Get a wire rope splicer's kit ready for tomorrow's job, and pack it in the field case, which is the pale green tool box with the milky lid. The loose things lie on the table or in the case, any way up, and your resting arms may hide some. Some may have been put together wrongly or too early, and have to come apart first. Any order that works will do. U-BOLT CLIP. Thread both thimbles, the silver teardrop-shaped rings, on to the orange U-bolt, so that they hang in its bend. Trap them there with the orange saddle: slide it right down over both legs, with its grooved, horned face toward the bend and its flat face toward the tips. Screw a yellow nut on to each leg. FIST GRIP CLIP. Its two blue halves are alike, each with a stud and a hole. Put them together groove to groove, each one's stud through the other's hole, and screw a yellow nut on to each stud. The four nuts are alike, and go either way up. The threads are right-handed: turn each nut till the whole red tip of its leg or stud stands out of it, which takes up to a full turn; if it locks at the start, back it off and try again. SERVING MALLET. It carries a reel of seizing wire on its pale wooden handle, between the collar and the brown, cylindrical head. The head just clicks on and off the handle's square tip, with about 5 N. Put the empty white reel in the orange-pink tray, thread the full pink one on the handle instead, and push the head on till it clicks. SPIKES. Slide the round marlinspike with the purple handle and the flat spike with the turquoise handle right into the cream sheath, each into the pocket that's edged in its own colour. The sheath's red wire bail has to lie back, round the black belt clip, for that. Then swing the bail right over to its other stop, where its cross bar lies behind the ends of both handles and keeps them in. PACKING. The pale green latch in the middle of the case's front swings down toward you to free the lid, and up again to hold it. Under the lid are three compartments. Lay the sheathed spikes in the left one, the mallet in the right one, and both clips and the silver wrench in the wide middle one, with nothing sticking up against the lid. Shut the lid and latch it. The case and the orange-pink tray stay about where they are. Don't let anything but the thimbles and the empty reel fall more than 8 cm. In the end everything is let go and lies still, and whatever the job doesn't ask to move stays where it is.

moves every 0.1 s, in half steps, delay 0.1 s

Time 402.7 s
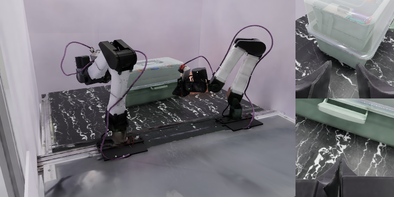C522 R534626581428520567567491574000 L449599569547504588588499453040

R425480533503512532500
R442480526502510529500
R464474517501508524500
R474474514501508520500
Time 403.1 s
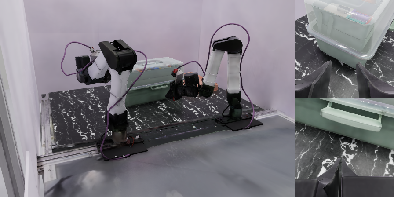C522 R525629583429515569569494572000 L449599569547504588588499453040

R482478512500506516500
R485484510499506512500
R487490509498506510500
R487490509498506510500
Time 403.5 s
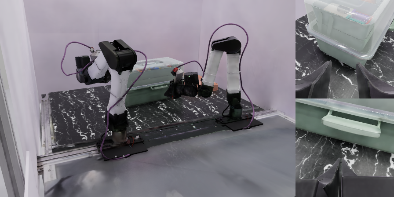C522 R524628584430512570570496571000 L449599569547504588588499453040

R489492508498504510500
R493496504498502505500
R497498504
R499498503
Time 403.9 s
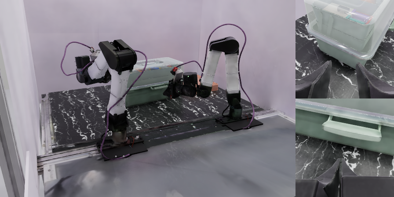C522 R522627585431510571572499570000 L449599569547504588588499453040

hold
hold
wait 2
R492508523501498497500
R483514545502496495500
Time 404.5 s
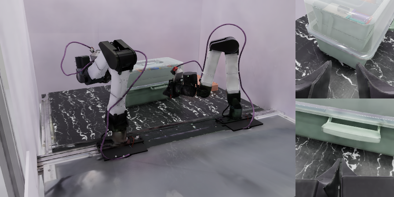C522 R522627585431510572572500569000 L449599569547504588588499453040

R483500552502496495500
R485484540501494493500
R487464509501492493500
R492454493502490492500
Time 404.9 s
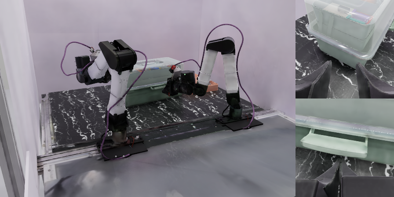C522 R521626595433511574574500567000 L449599569547504588588499453040

R493444495502492495500
R489442501503492496500
R484448513503492496500
R482454521503494496500
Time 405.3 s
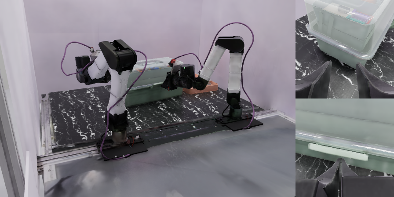C522 R520617595432509573573501568000 L449599569547504588588499453040

R482478521503494494500
R483500518502494492500
R485502506502494495500
R483498498502496499500
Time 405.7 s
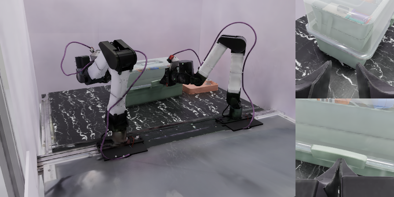C522 R518614598432510572573500569000 L449599569547504588588499453040

R486498496
R489498497
R489498497
R489496497
R507496478500498496500
R525496462498500492500
R536486449498500492514
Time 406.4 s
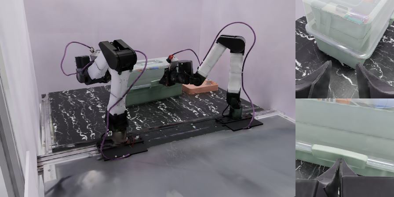C522 R518615598432510573573500568000 L449599569547504588588499453040

R541476437499500494508
R547478434499500494522
R548490436499502489513
R547498439498500488524
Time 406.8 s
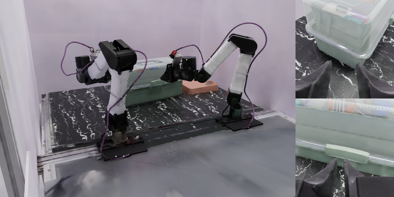C522 R521604589431506572572502569022 L449599569547504588588499453040

R546500442496500488514
R540508456497502490514
R532518467496502488505
R525532482497502486500
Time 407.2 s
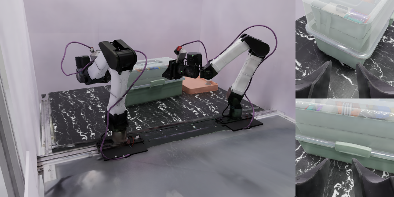C522 R524598582430504572572503570039 L449599569547504588588499453040

R521538489499502485500
R518534491498500488500
R515528490499498489500
R515528490499498489500
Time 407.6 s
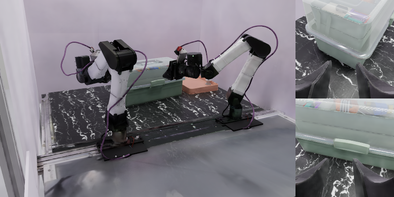C522 R525599582432506573573502569039 L449599569547504588588499453040

R514528488500498491500
R513524491498498492500
R508516494
R504506498
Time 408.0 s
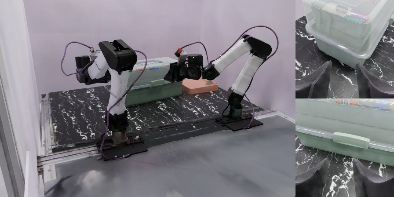C522 R526603580431510572572499569039 L449599569547504588588499453040

hold
hold
hold
hold
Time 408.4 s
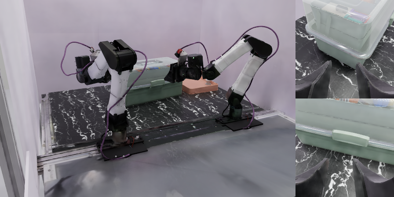C522 R527603580431510572572499569039 L449599569547504588588499453040

R518512509498496492500
R539524518494492485500
R575526539491488478492
R602524559487486475492
R612504570490484481488
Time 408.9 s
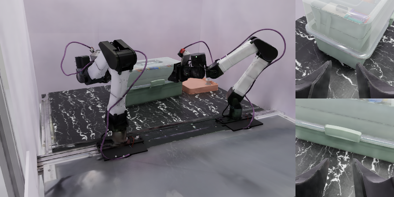C522 R537603586432515572572498569032 L449599569547504588588499453040

R608492567491478482494
R597504571491472480489
R586514577491466478493
R572508593497456481485 L500516516499500503492
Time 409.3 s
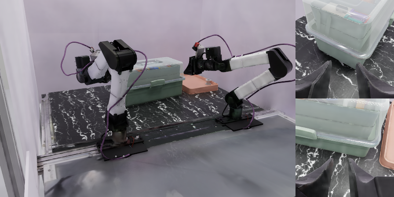C522 R559601604436521574576498565020 L449599569547504588588499453040

R560488604506448490490 L499532532499500503492
R539488613512438496483 L503542544497502504485
R524482618519434501490 L509542547497502504490
R489476612526426511495 L511532546499502507484
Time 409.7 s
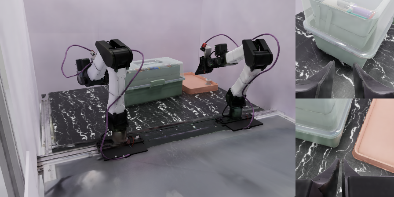C522 R574610624430533563568502573000 L449605574548506587587496452024

R464470607532422517500 L511526546501502511490
R441476594535422522500 L511528546500502509487
R434482585531424524500 L511532546499502507493
R429482558527438524500 L509528538500502504489
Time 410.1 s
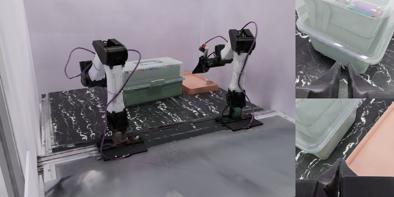C522 R568612641411524540541503591000 L452611581551509586586497449005

R425482538521448523500 L506520528500502504495
R436482511517462518500 L505500513504502507500
R445482500513470516500 L505482504506502508500
R464480492510482510500 L510482506505500504500
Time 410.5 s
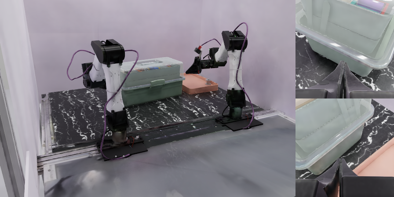C522 R558614646404515524524501597000 L453613584551510585586497449000

R475480486508490507500 L515486508504498503500
R475482482507492505500 L524490510503498501500
R473486478506494503500 L528494510
R473488478505496502500 L528498510501498497500
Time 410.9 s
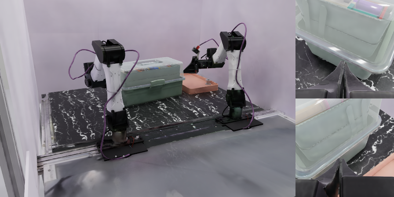C522 R554613644403512521521500598000 L456613586552510585586499448000

R475484482505498502500 L530504509
R478480484505498502500 L526510507495496496500
R479480486506498503500 L526516507494496497500
R481482485506498503500 L523518506493496495500
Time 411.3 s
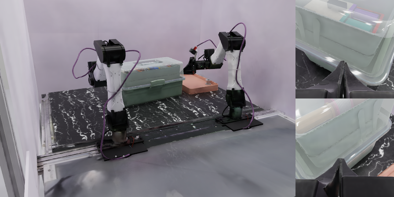C522 R551613642403512521521501598000 L460612589552510585586500448000

R477484483505498502500 L523518506493498495500
R478484480505494502500 L527518499493502495500
R482484478505492502500 L528516494494504494500
R486484474504490503500 L535510488495506496500
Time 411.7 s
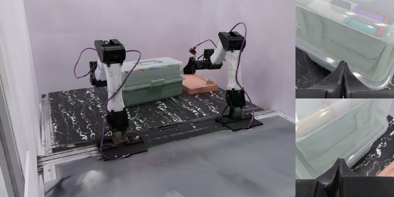C522 R551613642404513525525500597000 L459613590548510587588500452000

R488486468504488503500 L537502485498508496500
R492486464504488503500 L540502481498508496500
R495486462504486503500 L543500479498510496500
R496488459502486504500 L547498477498512496500
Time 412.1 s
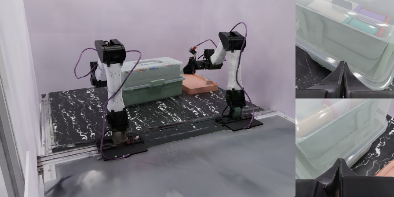C522 R551613642404513526526499596000 L459613590546510588588501453000

R498488458502486504500 L549496476498514496500
R501490459500486504500 L550494475500516496500
R503492458499484503500 L552494475500518496500
R500492462497484504500 L551492477501518497500
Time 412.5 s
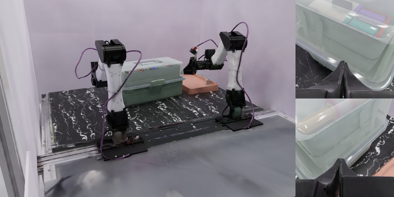C522 R552613640405513528528498596000 L459613590545511589589501455000

R499492464497484504500 L551490477501520497500
R498494467496484502500 L552492479501520497500
R497494468497484504500 L551492480501520497500
R495494469497484504500 L551492480501520497500
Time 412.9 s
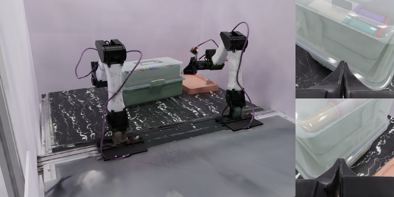C522 R552613639405513528527497596000 L459613590545511589589501455000

R496494471497484504500 L551492480501520497500
R496494471497484504500 L551492480501520497500
R492494472497486504500 L548492479500518496500
R490494473496486502500 L543494484500518496500
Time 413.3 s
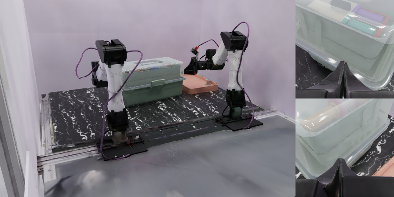C522 R554612639405512527527498596000 L461612589546511588589502454000

R487496475496486502500 L535494488500516496500
R485496476496486502500 L529496491500514496500
R485496476496486502500 L529496491500514496500
R485496476496486502500 L529496491500514496500
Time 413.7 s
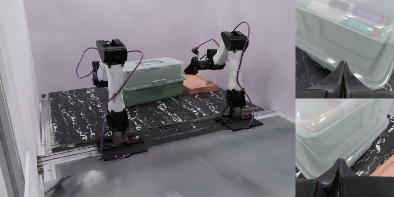C522 R554612639405512528528497596000 L461612588546511588588501453000

R486496478496486502500 L529496491500514496500
R486496478497486504500 L529496491500514496500
R484498479497486504500 L529496491500514496500
R484496479497486504500 L529496491500514496500
R484496479497486504500 L529496491500514496500
R484496479497488504500 L529496491500514496500
R484496479497488504500 L529496491500514496500
R486496478497486504500 L529496491500514496500
R487496475496486502500 L531496490500514496500
R489498474496486502500 L532496488500514496500
R489498472496486502500 L535496486500514496500
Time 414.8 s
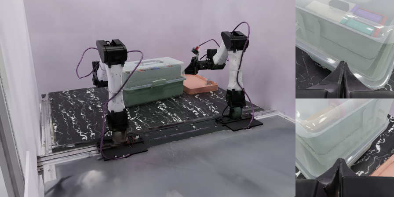C522 R554612638405513527527497596000 L462612588546511588588501453000

R492498468495486503500 L536496483500514496500
R494500467495488503500 L538496482500514496500
R495500464495488503500 L538498482500514496500
R493500465495488503500 L536498483500514496500
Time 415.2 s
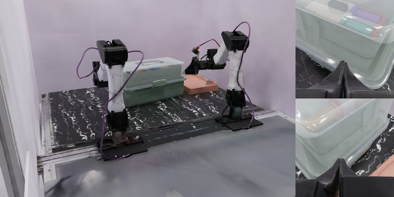C522 R555612638405513527527497596000 L463612587546511588588502453000

R492502468495488503500 L535498486500514496500
R489500472495486503500 L532498488500514496500
R489500474497486504500 L531498490500514496500
R493502483495486503500 L526502486498516496500
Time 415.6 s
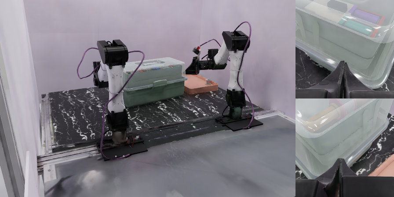C522 R555612636405513528527497596000 L463612586547511588588502453000

R500504491495486503500 L521504480498516496500
R509510495492486502500 L511506474498518496500
R516514500492486502500 L504506469497518495500
R533514512491490500500 L484504461497518495500
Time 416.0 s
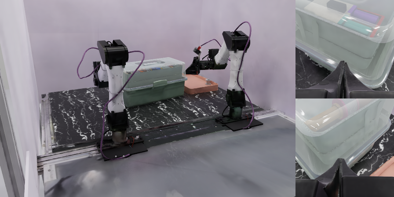C522 R556611635403512523523498597000 L464611585549510587587502450000

R549514524491494500500 L462502454494512494500
R563498525495502498518 L449490446495504496519
R575480530501510497518 L438478442496496497519
R581468534506518494535 L438464442500490500536
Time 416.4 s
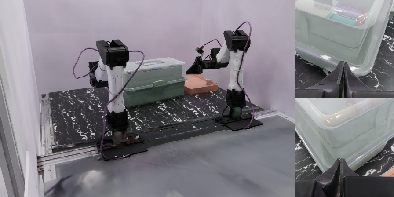C522 R560610631401509510511506599017 L463609577558509581582499442019

R585454536512522493521 L441460441499490503520
R573454538514522492522 L448474453496488502521
R562470540513520491509 L452488465495488498508
R547494541508520489506 L458500484495488498506
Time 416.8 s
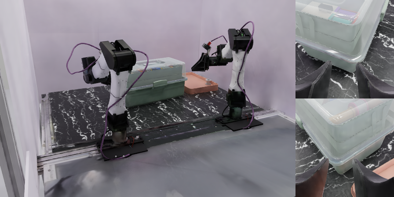C522 R568603630401507511511504599042 L459602570558508581582502442043

R537508544505522488500 L459506495495488498500
R532512544507522487500 L460506501496486500500
R533510548509522486500 L459502504496486502500
R531510549510522488500 L457500505499484503500
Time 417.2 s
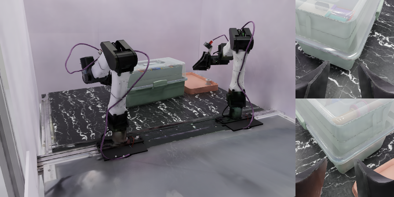C522 R569602629401507510510505599044 L460603568559508580581498441046

R532508551510522488500 L455500506499484503500
R528508549510522488500 L460500505499486503500
R521510543508520489500 L474502507499490503500
R513514534506516490500 L485506506498494501500
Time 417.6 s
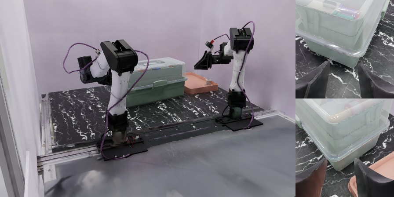C522 R572601632401508515515501599044 L455601568555508583583500445046

R508514523502512492500 L491510505
R506514515499508494500 L495510503
R502510508496504497500 L496506502
R502508504
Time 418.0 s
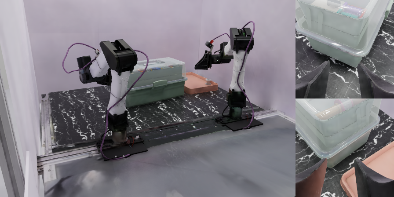C522 R573602635403511520520498598044 L454602568554509584584500446046

R499506498
R500502496
R500500496
R500500496
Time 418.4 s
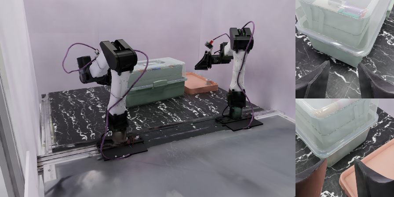C522 R573603635403512521521499598044 L454602568553509584584500446046

R500500496
R498498496
hold
hold
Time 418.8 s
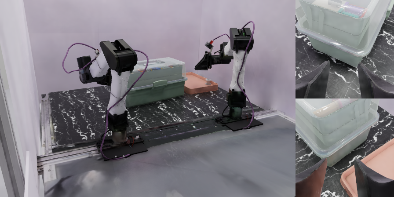C522 R573603635403512521521500598044 L454602568553509584584500446046

hold
hold
hold
hold
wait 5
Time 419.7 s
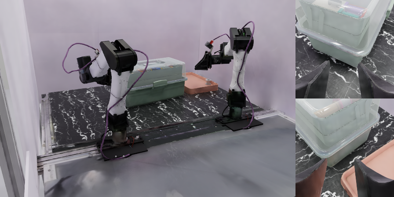C522 R573603635403511520520500598044 L454602568553509584584500446046

hold
hold
hold
hold
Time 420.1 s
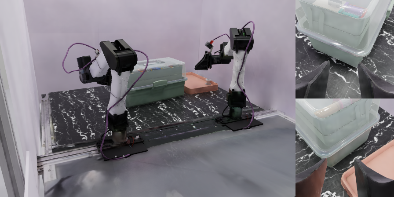C522 R573603635403511520520500598044 L454602568553509584584500446046

done
